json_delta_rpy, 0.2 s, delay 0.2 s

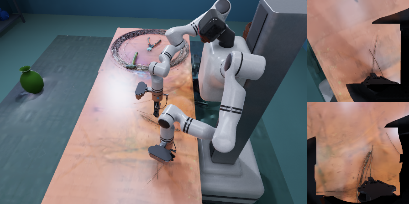R 284 53 41, -1 -1 -100, -14 -99 1, 1. L 225 315 15, 0 0 -100, 91 -42 0, 2. Camera 244 816 930, 6 -70 -71, -100 -8 0

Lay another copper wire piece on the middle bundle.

{"right": {"position": {"x": 0.5, "y": 9.2, "z": 0.5}, "rotation": {"roll": 0.3, "pitch": -0.2, "yaw": -2.8}, "grip": 0.00}, "left": {"grip": 0.00}}
